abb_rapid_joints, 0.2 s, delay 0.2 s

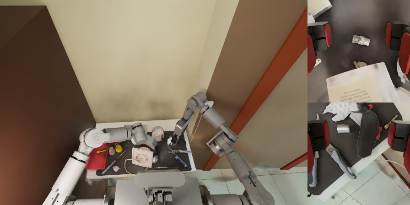R joints -17 94 -144 43 -131 95 -13, 553 -206 88, 10 3 -99, 76 -64 5, 106. L joints 164 -113 36 58 62 53 -41, 498 30 30, 20 -16 -97, -57 -82 2, 106. Camera -114 32 1259, 66 -3 -75, -3 -100 1
T_ROB_R: MoveAbsJ [-17.4,94.1,-144.3,43.3,-131.0,94.8,-12.6], vmax, fine, tool0;
T_ROB_R: g_MoveTo 106.0;
T_ROB_L: MoveAbsJ [164.1,-113.2,36.0,58.5,61.6,52.7,-41.2], vmax, fine, tool0;
T_ROB_L: g_MoveTo 106.0;

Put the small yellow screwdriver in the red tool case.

T_ROB_L: MoveAbsJ [164.7,-113.6,36.4,58.5,62.0,52.2,-41.2], vmax, fine, tool0;
T_ROB_L: g_MoveTo 90.5;
